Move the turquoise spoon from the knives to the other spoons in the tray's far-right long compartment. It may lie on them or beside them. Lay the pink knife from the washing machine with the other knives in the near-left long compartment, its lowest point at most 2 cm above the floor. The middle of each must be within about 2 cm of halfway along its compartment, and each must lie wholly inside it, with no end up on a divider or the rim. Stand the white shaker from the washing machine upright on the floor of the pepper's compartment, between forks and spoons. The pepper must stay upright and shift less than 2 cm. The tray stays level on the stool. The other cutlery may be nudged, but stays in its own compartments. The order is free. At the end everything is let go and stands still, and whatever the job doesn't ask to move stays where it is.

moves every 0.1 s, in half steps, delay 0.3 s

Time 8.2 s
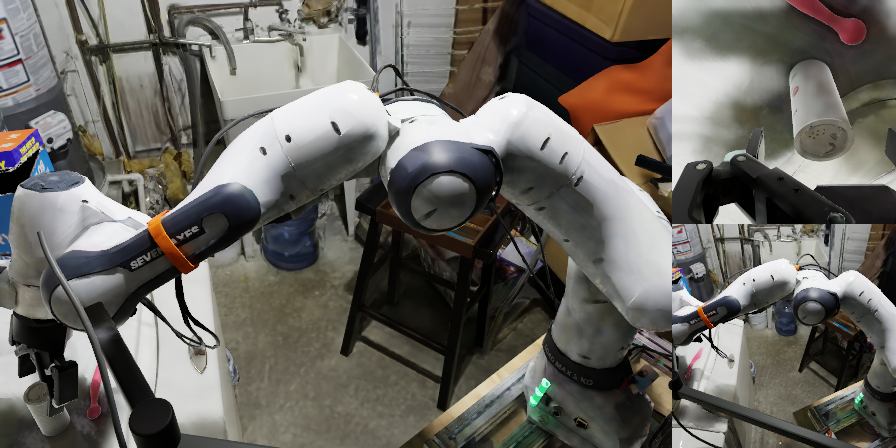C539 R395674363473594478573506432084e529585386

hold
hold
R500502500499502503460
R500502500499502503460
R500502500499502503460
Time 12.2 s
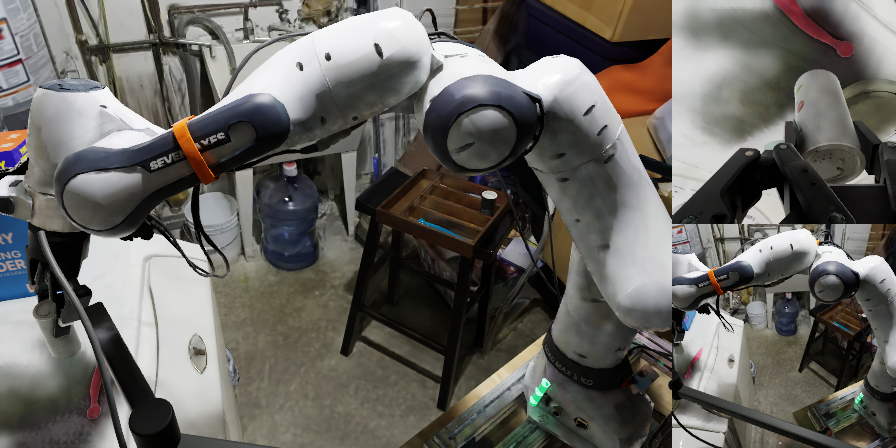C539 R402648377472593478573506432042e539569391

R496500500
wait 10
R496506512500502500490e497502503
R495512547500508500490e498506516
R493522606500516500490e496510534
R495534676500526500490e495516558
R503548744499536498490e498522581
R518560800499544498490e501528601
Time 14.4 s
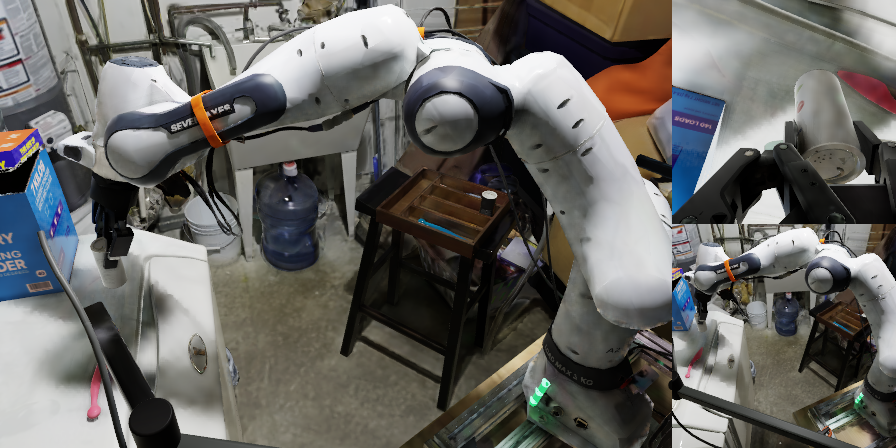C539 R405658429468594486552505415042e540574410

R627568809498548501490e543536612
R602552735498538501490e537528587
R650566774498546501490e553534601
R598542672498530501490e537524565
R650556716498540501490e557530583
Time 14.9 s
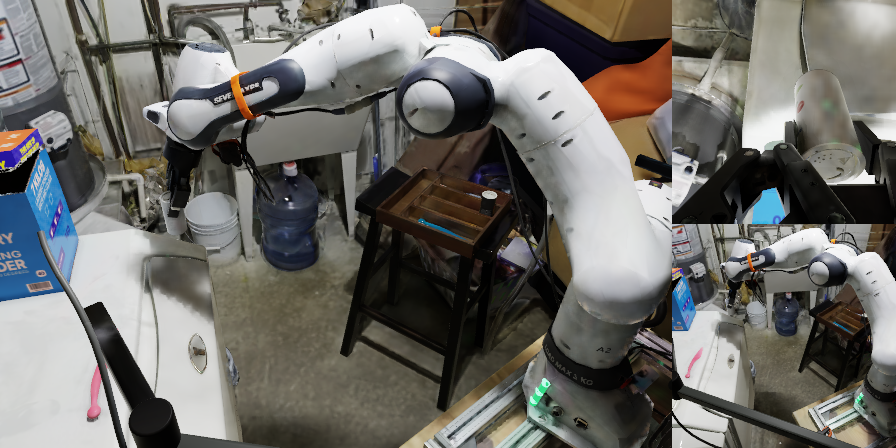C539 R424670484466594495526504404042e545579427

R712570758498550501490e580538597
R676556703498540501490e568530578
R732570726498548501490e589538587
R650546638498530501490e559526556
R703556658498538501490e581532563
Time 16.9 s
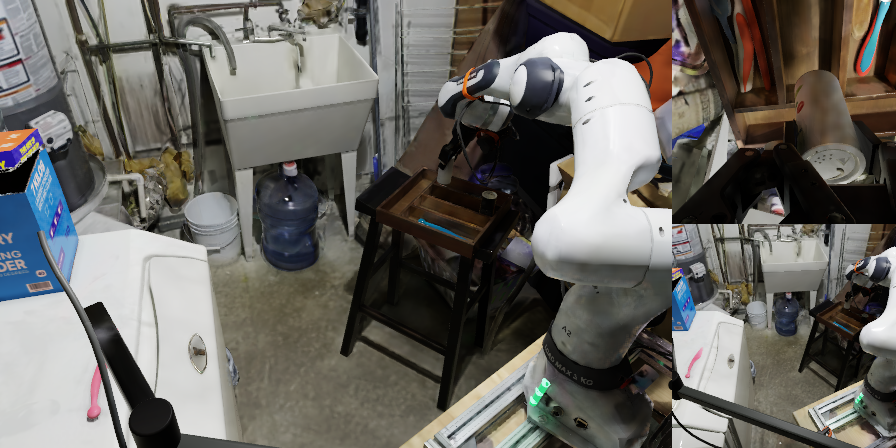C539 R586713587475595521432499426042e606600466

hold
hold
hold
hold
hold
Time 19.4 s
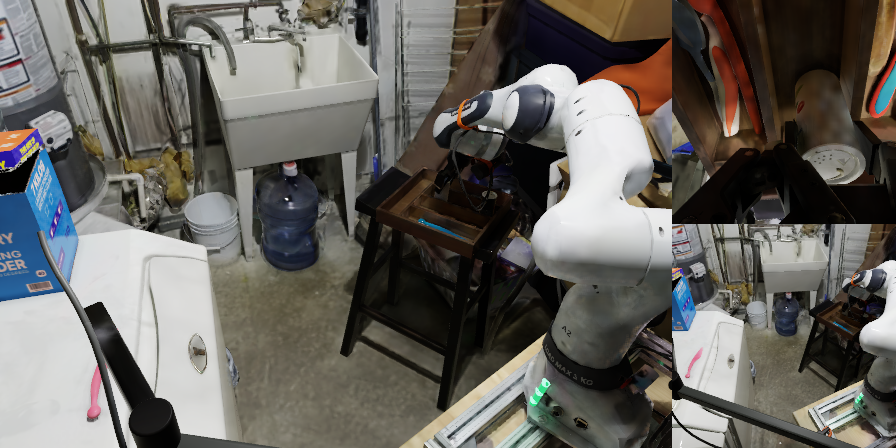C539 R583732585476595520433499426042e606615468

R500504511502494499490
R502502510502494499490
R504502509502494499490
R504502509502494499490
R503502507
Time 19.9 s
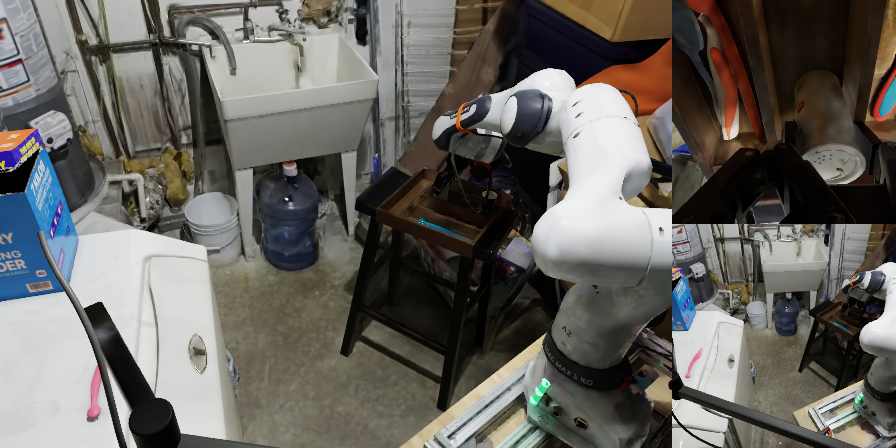C539 R583734585476595520433499425042e605617468

R501502504500496500534
R500500500498498501534
R499500498498498501534
R500500496498500501527
R500502496498500501518
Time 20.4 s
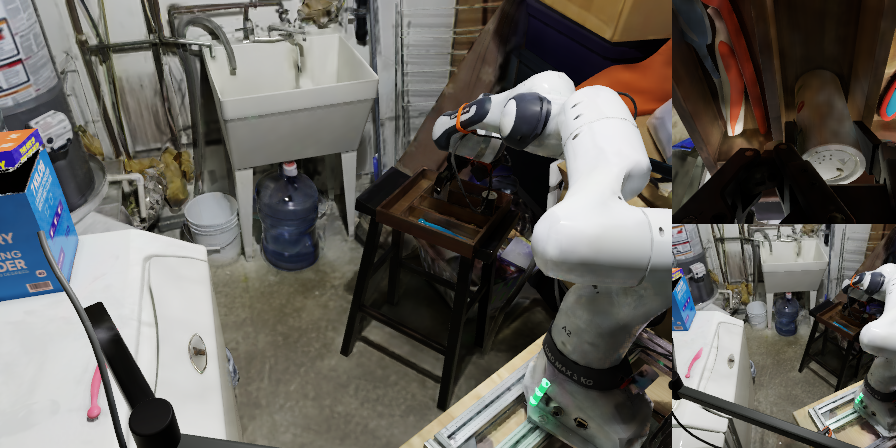C539 R583734586476595521435500424046e605618468

R500502496498500501510
hold
hold
hold
hold
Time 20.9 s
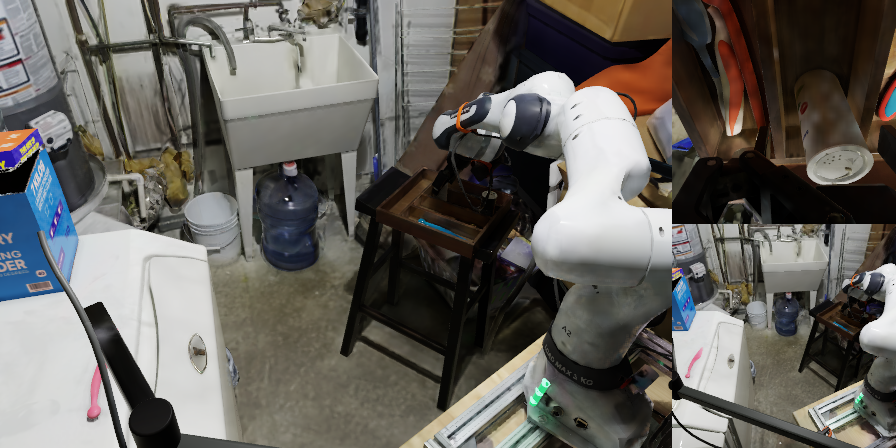C539 R583734586475595520436500424076e605619468

hold
hold
hold
hold
hold
hold
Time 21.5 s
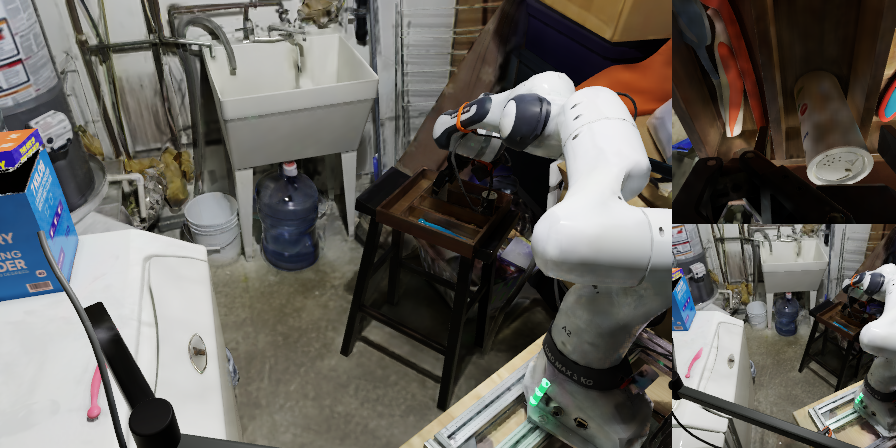C539 R583734586475595520435499424076e606617468

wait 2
R505478496
R509458490
R519428473
R529402450
R532416418
R533438392
R526462371
R511478388
R506490386494496491500
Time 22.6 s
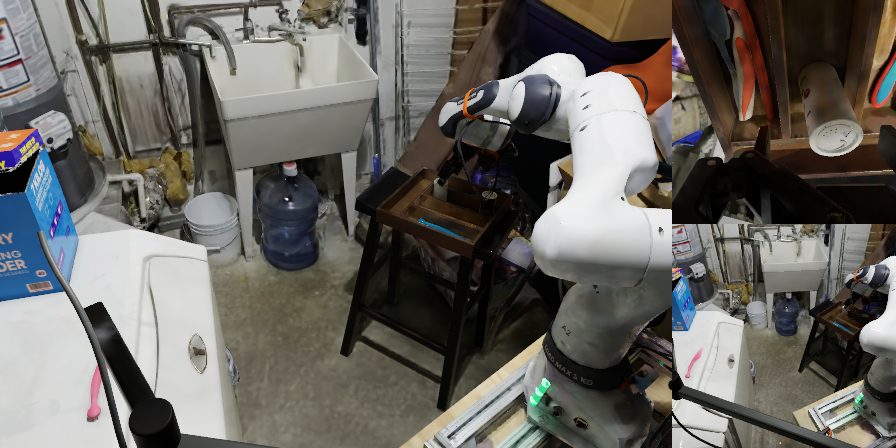C539 R588723583476595521435500424076e608606467

R506494386488494481500
R507498387486492475500
R512500390486492469500
R514500395486494469500
R514500404486496471500
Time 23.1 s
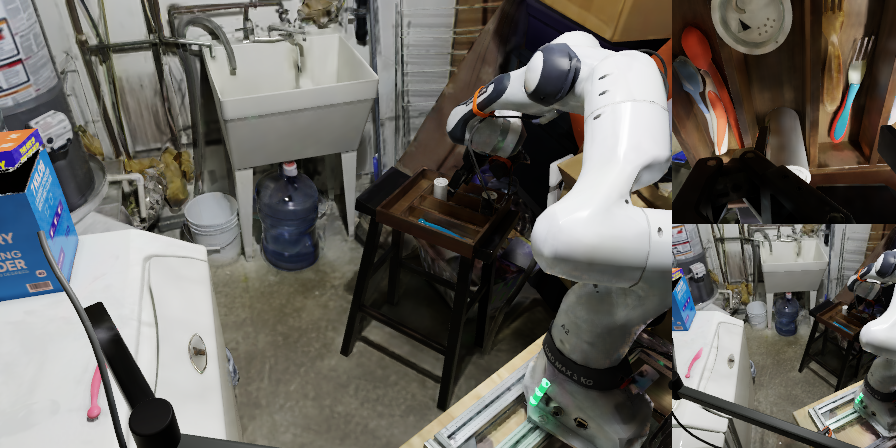C539 R591725566480597515437499422076e609593464

R512496422489498478500
R511494431490498480490
R510492438491500484490
R508492443491500484493
R505492447493500488500
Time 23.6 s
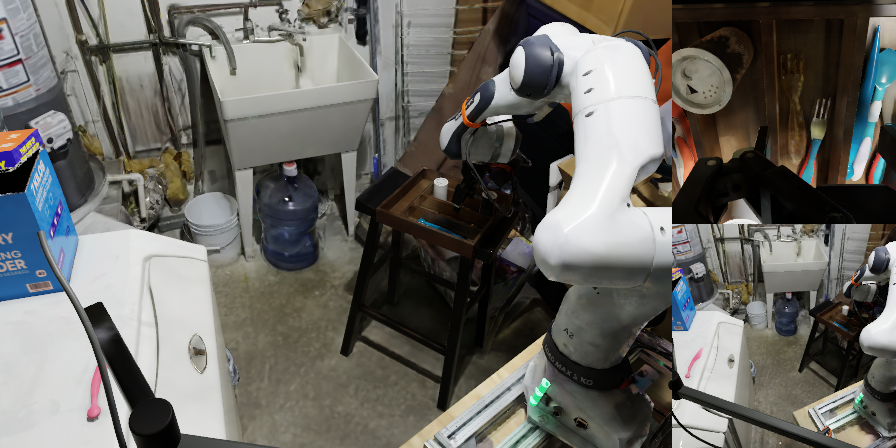C539 R593728554494600507441502419074e602587462

R502490452493500488500
R500490457496500489500
R501488459496500491500
R498490458496500491500
R498490458494500491500
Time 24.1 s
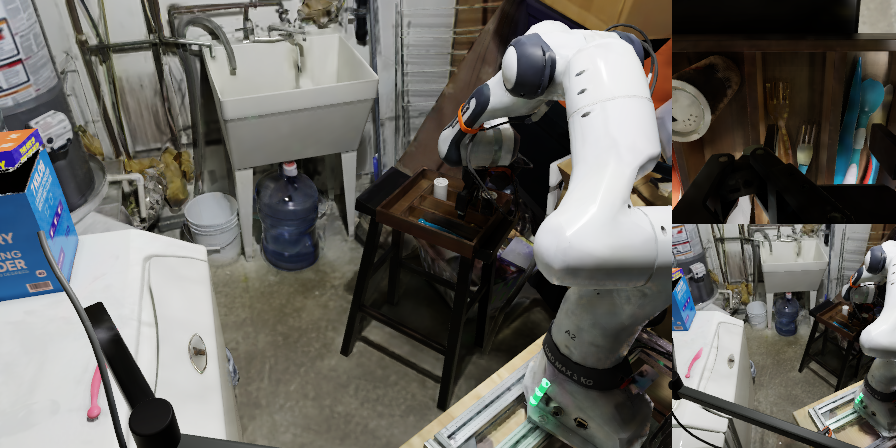C539 R595729549500600503442502419066e598586461

R499488464497500493500
R496486469498502494500
R496484474
R497484475
R495484476
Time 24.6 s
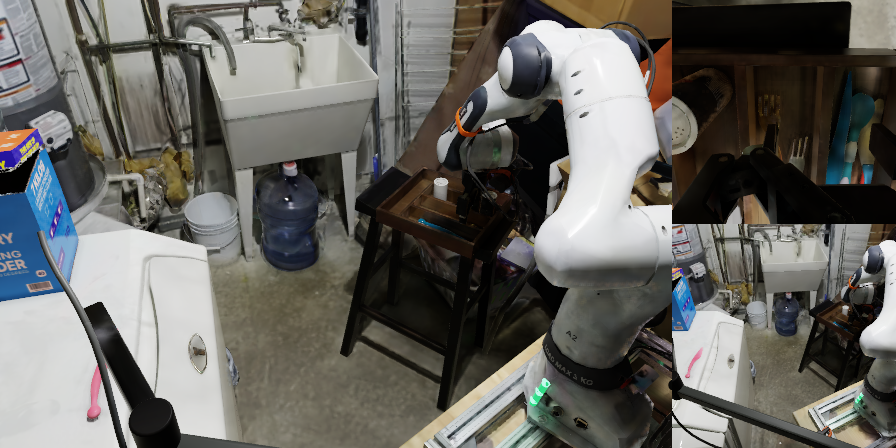C539 R596730546503600501443502418066e597585460

R495486476
R494488479
R494492485
R496496491
hold
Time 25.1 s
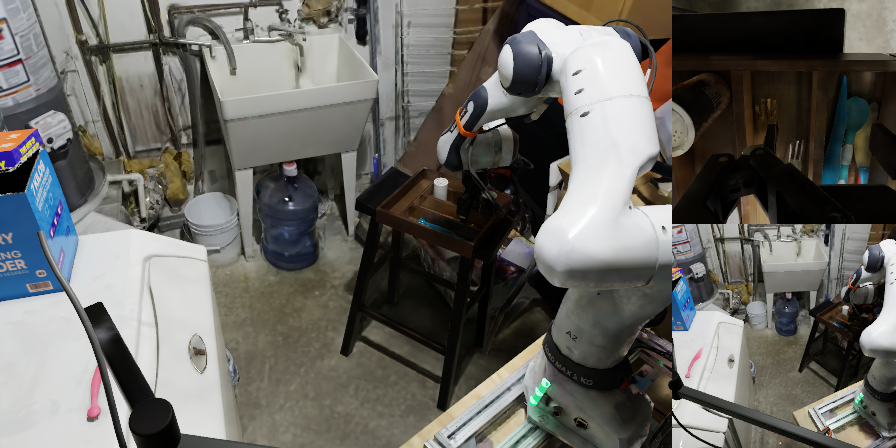C539 R596729544505600500442503418066e597583460

hold
R498504505
R499504507
R499504507
R499504507
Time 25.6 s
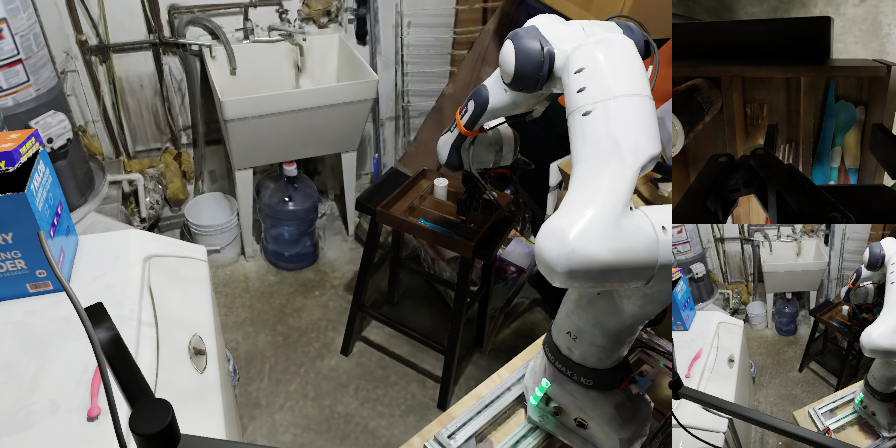C539 R595728542505600500442503419066e596581459

R499504507
R500504504
R500504504
R500504504
R501504504
R501504504
R501504504
R501504504
R499504503
R499504503
R500502504
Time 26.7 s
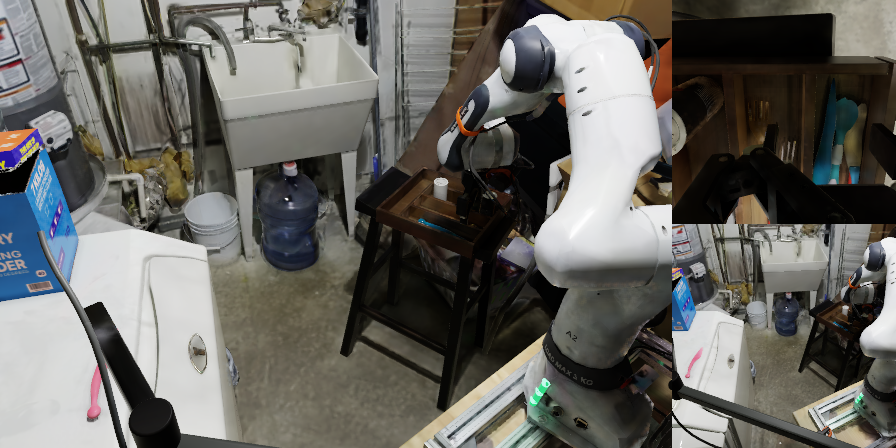C539 R595728542505600500442503419066e597582459

R500500504
R500500504
hold
hold
hold
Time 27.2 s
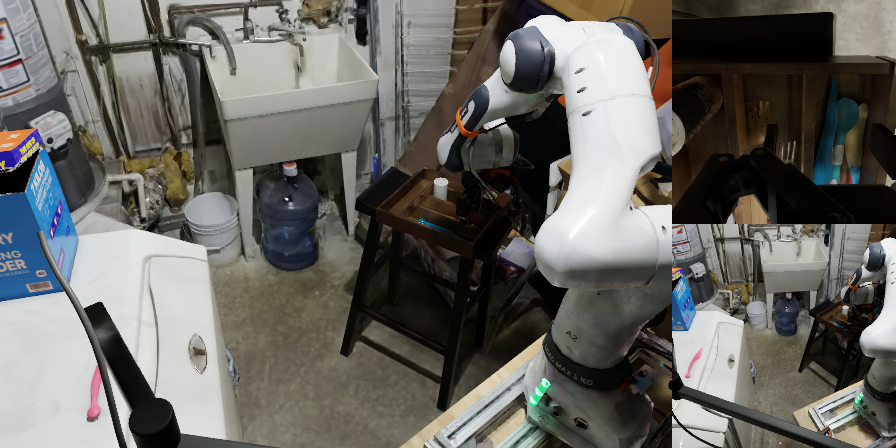C539 R595728543504600501442503419066e597582459

hold
R512514493
R523528487
R532552483
R538570481
R530574484
R519572488
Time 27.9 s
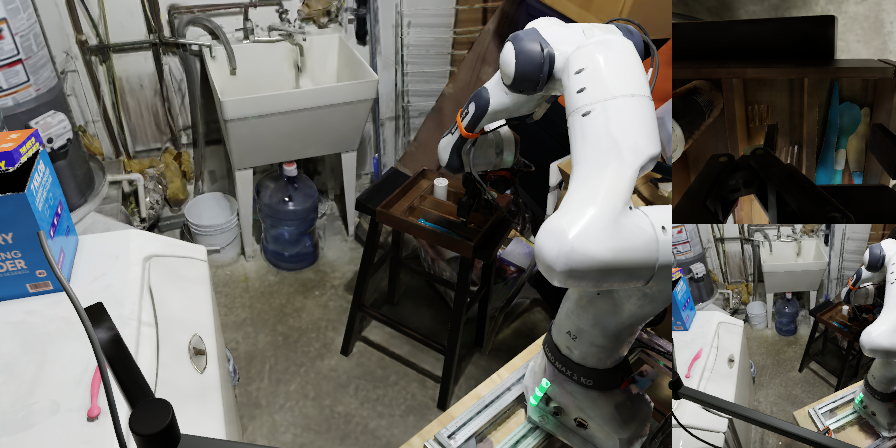C539 R597731542505600500441503419066e597584460

R509554496
R501538504
R500520506
R501508508
R500500506
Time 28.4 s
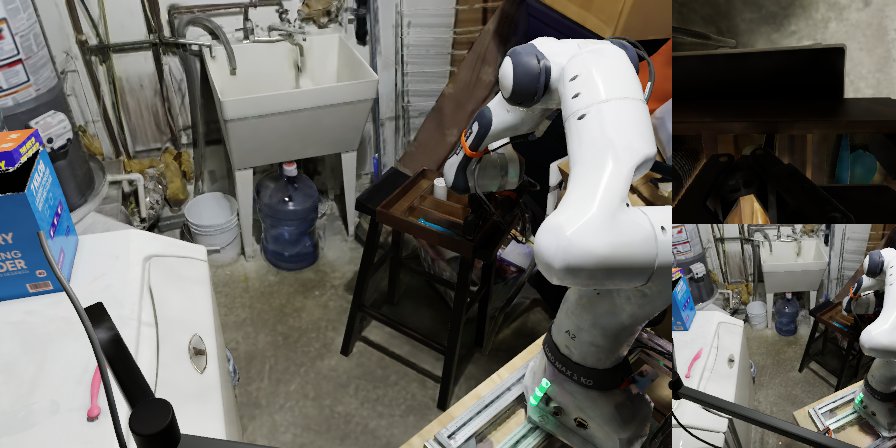C539 R601743538505600500441503420066e599591463

R501498504
hold
hold
R503498501500496500460
R502498499500498500460
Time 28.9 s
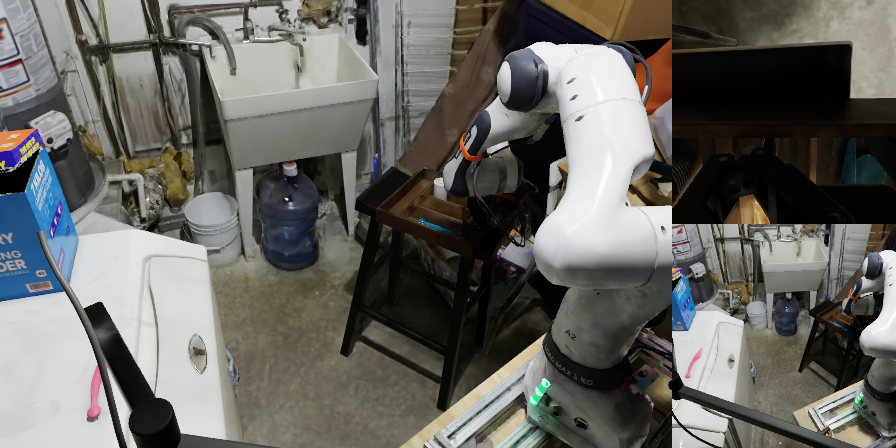C539 R601745539505600500441503419066e599593464

R500500500500500500460
R500500500500500500464
R500500500500500500473
R500500500500500500483
R501500497500500500492
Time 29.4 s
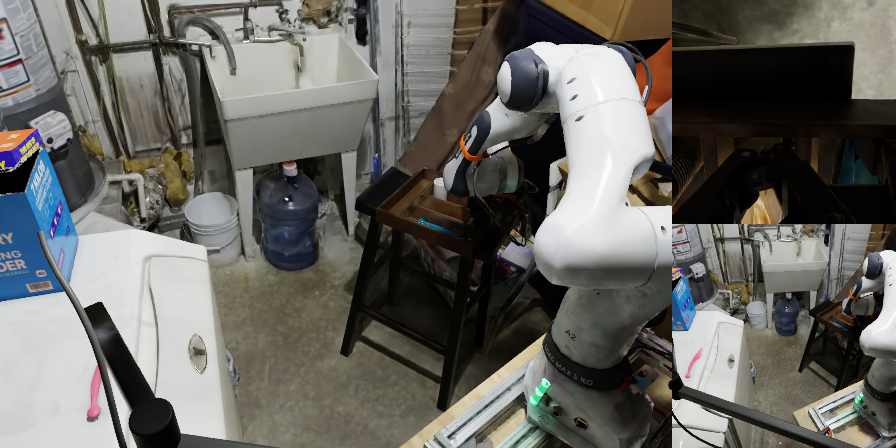C539 R601745539505600500442503418036e599593464

hold
hold
hold
hold
hold
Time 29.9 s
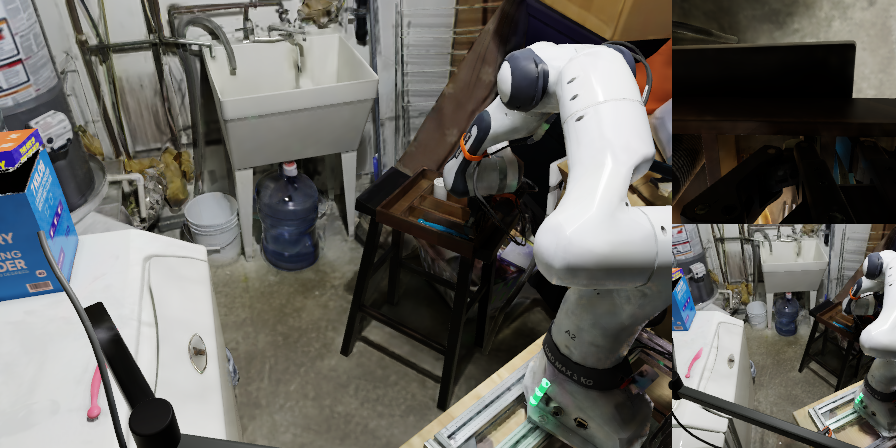C539 R601745540505600501442503418018e599592464

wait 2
R499480498500500500508
R497458499500500500508
R494428500500500500505
R492400501
R485388495
R480386487
R456420481495506504500
R438452479497512508500
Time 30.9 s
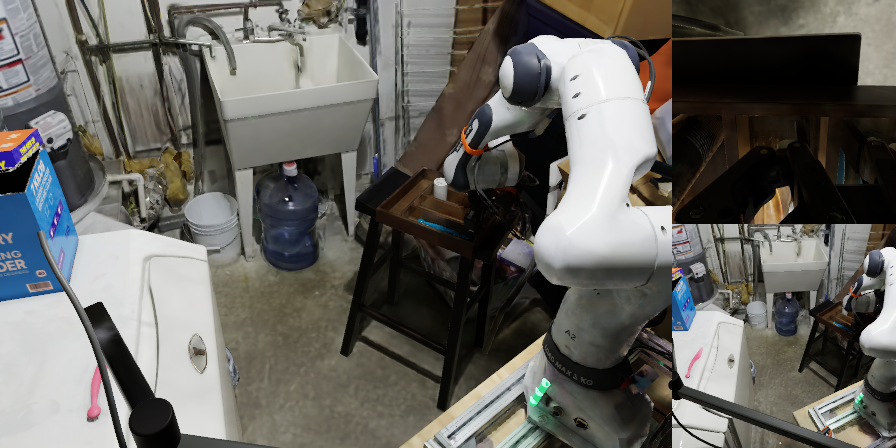C539 R601737543505600503442505418026e599588462

R435478478497514510500
R441494481497516510500
R449498486499516507500
R458498491500516506500
R464500495500514506500
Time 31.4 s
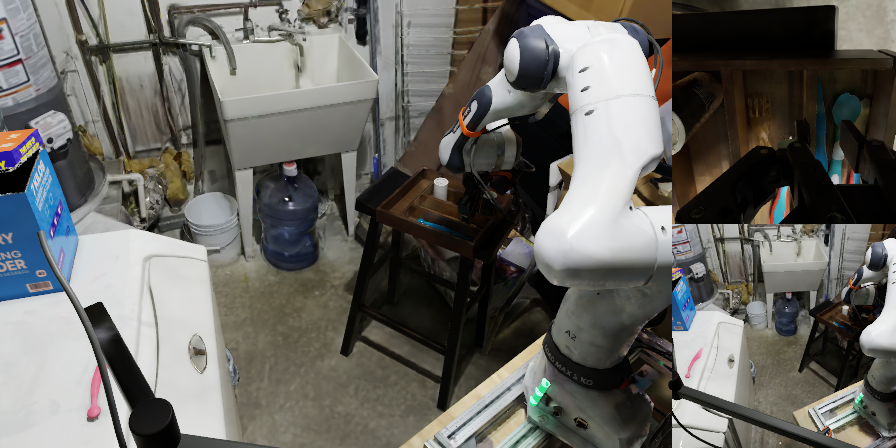C539 R593729542500600503440502420026e598582459

R466500496502512506500
R471500498501512504500
R471502498501512504492
R472504500501512504492
R472504500501512504495
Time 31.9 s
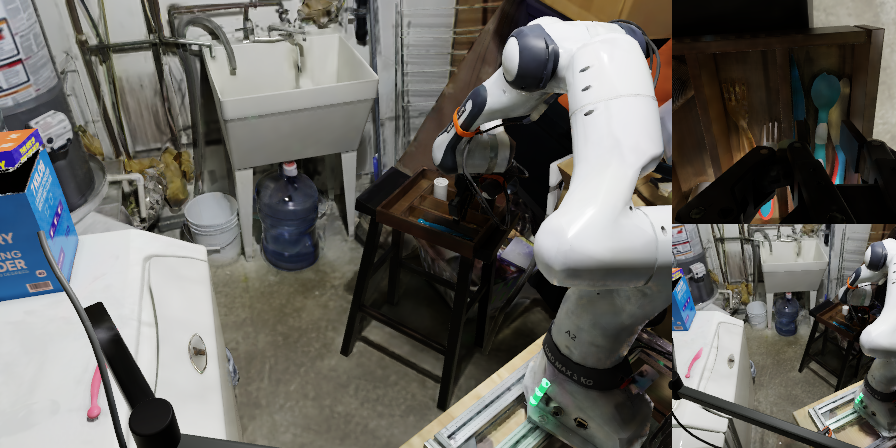C539 R588729542497600503437501423026e597582459

R476502499501510502500
R480500499501508502500
R485498500501508502500
R487496501500508500500
R489496500498508501500
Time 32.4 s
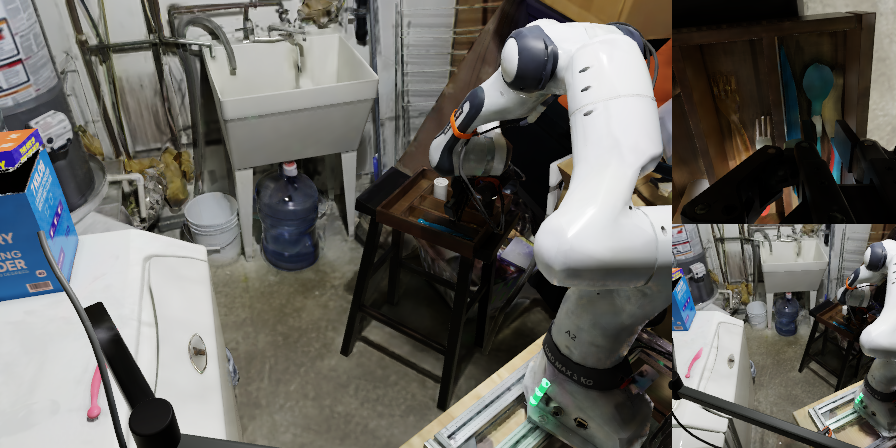C539 R585731542495600504435500424018e597582459

R488496498498506501500
R489496500
R491496499
R496496500
hold
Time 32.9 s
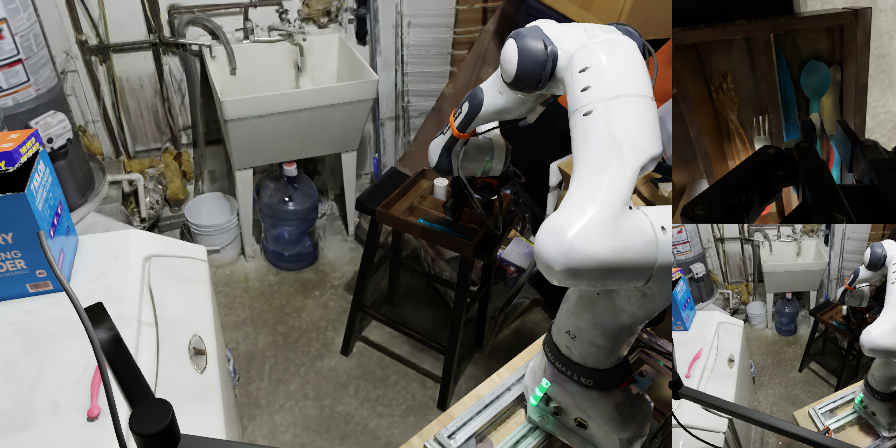C539 R584731542495600504433500426018e597583459

R503496501
R503496501
R503496501
R503496501
hold
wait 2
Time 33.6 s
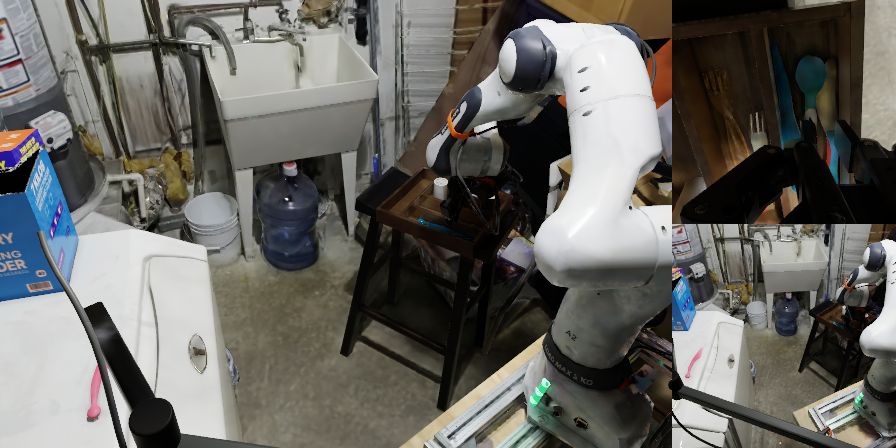C539 R583730542495600504433500426018e596583459

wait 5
R500516500
R498534501
R498550501
R497562503
R496566510
R496556517
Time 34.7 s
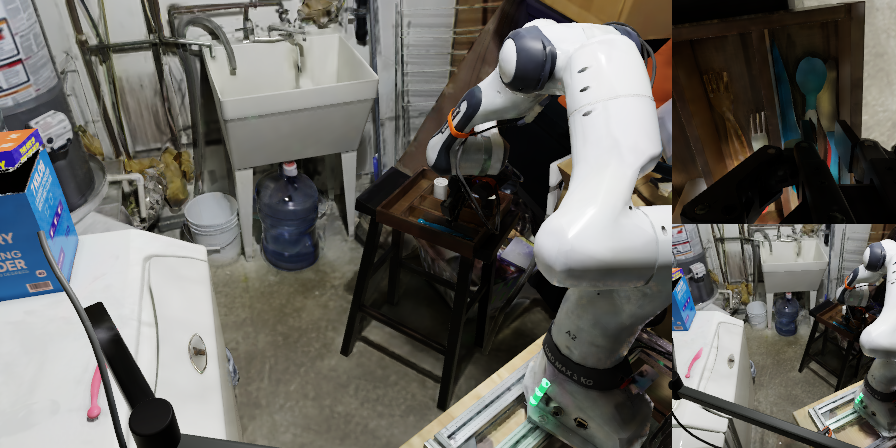C539 R583731541495600503433499426018e596584460

R495550519506500500500
R495544519506500500500
R494542517506500500500
R493542516506500500500
R493538516506500500500
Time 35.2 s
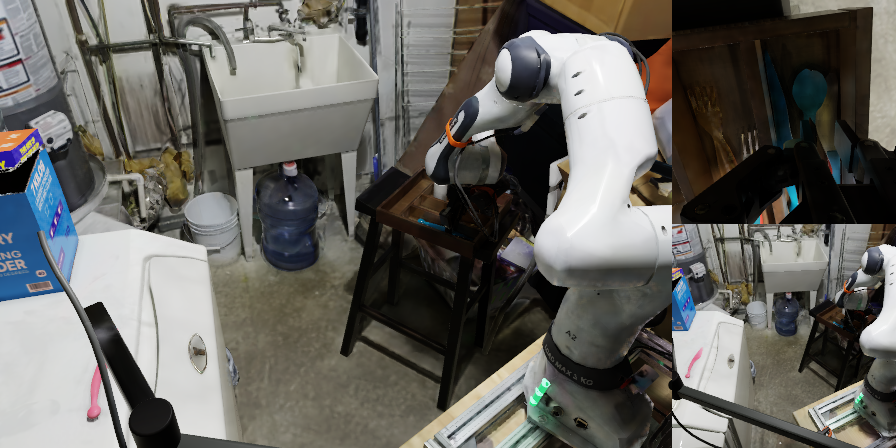C539 R583738540495600501432498426018e596588462

R493536516506500500500
R495536515506500500500
R495532515506500500500
R495528515506500500500
R495524515506500500500
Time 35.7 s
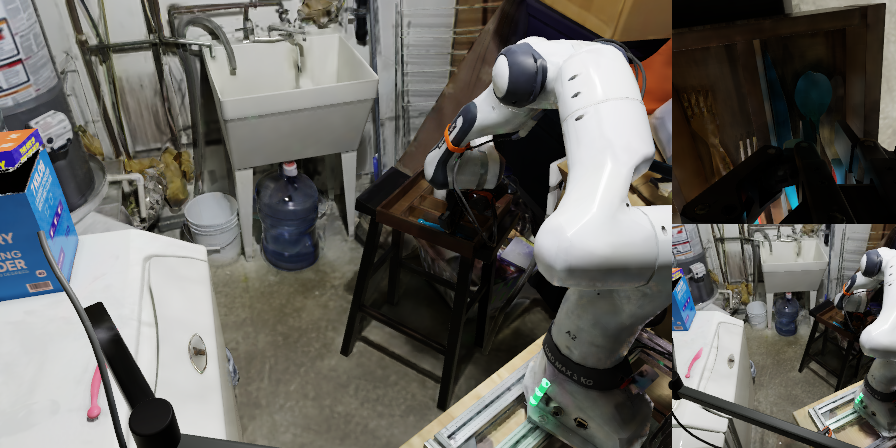C539 R583741541495600501432498426018e596591463

R495522515506500500500
R495520515506500500500
R496520510
R499514507
R500508504502500499482
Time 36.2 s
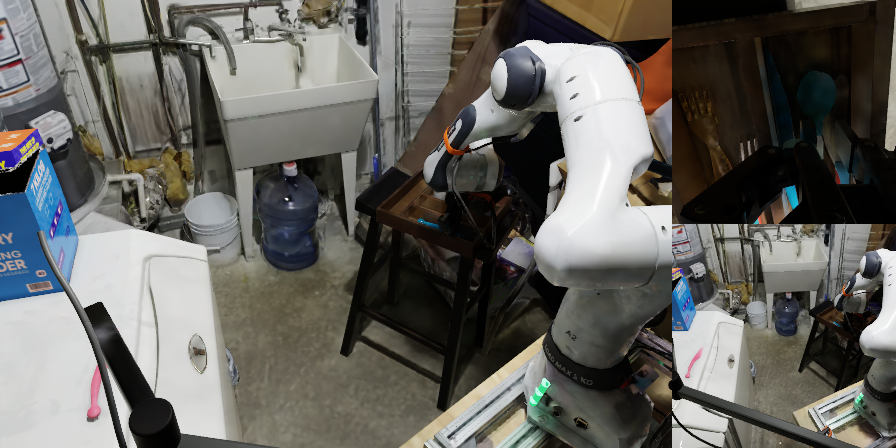C539 R583743542495600503432499426018e596592463

R501508502500500500482
R502508499500502500485
R502508495500502500493
R502508495500502500494
R502508495500500500494
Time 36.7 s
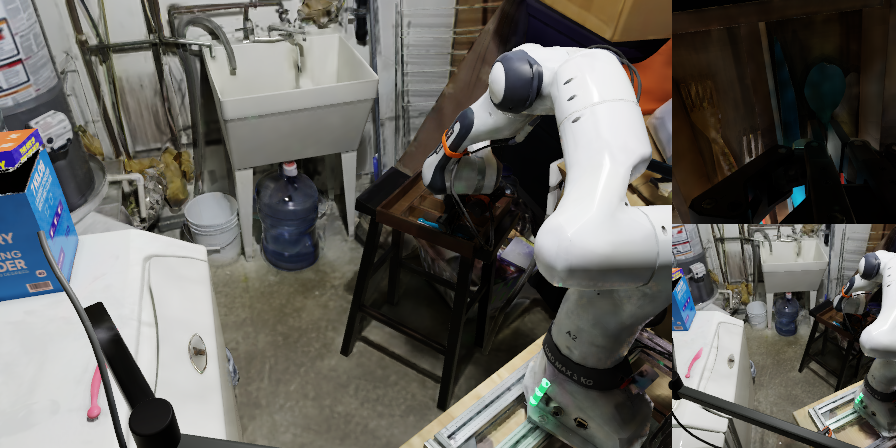C539 R582744543495600505433500426006e595594464

R502508495
R502508495
R502508495
R502508495
R502508495
R502508495
R502508495
R502508495
R502508495
R502508495
R502508495
R502508495
R502490495
R501470493
R501440493
R501410493
R506368493
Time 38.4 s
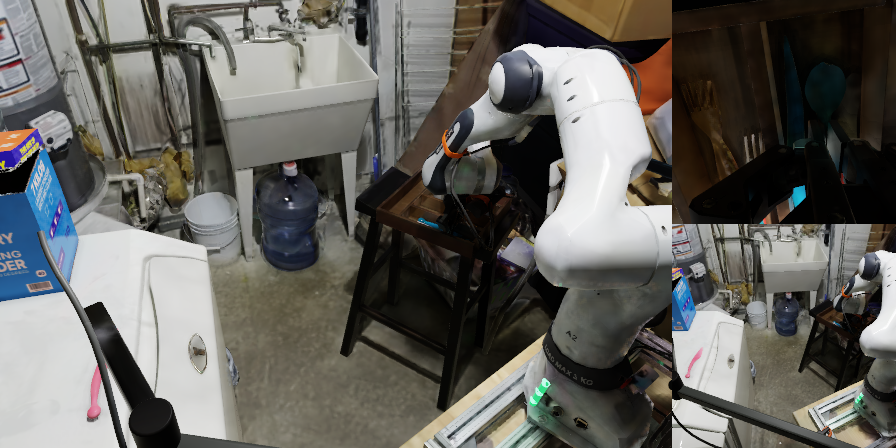C539 R582744543495600505433500426006e595593463

R510338487
R534340510497498497494
R554354528496496495494
R568400540498494494494
R570442547498490494494
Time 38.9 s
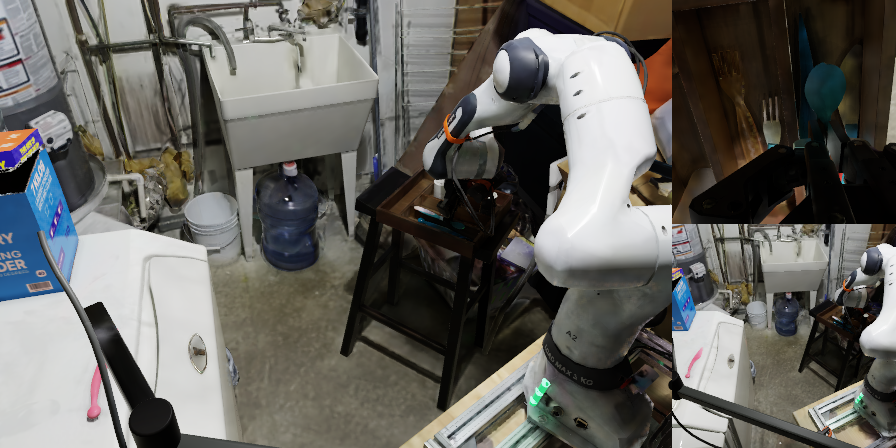C539 R583728549495600508433503426006e596586461

R569474554498488494494
R552490539498488494494
R550496549498488494494
R553498557500486494494
R560496569500486494494
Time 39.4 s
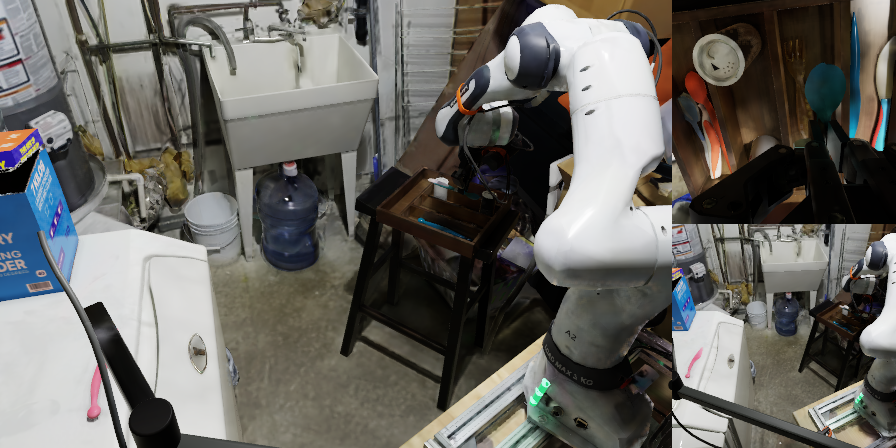C539 R594716560498599510433506426006e598582459

R552494555498488494494
R556494560498488494494
R558494565500488494494
R564494574500488494494
R553494557500490496494
